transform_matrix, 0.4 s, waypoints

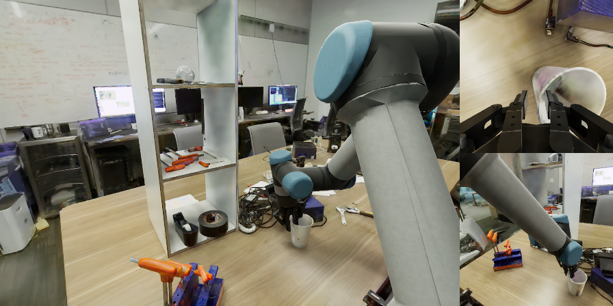R 552 -205 93, -8 -21 -97, -32 -92 22, 24. Camera 90 410 613, 78 -56 -30, -59 -81 -1
matrix: 0.945 -0.316 -0.079 0.552 -0.326 -0.922 -0.209 -0.205 -0.007 0.224 -0.975 0.093; gripper: 0.024

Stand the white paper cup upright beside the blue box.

matrix: 0.945 -0.316 -0.079 0.555 -0.326 -0.922 -0.209 -0.198 -0.007 0.224 -0.975 0.135
